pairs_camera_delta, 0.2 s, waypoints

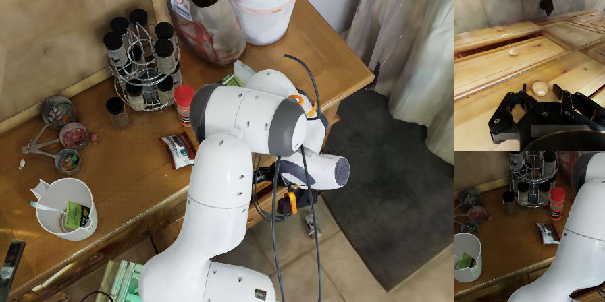R 72 65 1701, -61 4 79, -77 20 -61, 71. Camera 1384, 0 -42 -91

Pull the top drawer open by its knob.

rotation rx=+0.0 ry=-0.1 rz=+0.1 grip=-43
